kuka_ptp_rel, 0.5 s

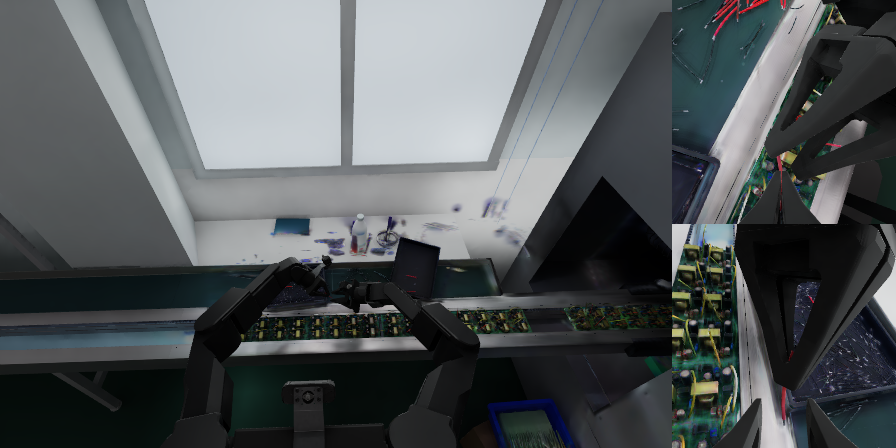R joints -58 29 71 -61 -34 44 -4, 545 -52 94, 25 87 -42, 96 -17 22, 25. L joints 66 -11 -73 45 91 -32 -66, 550 -25 107, -11 -62 -77, -81 -39 44, 0. Camera -109 -54 1141, 70 -1 -72, -3 -100 -2

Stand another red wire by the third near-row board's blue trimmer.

R: PTP_REL {A1 0.16, A2 1.85, A3 -0.19, A4 -0.89, A5 -0.13, A6 0.46, A7 -0.58}
R: GRIP(30.2)
L: GRIP(0.0)
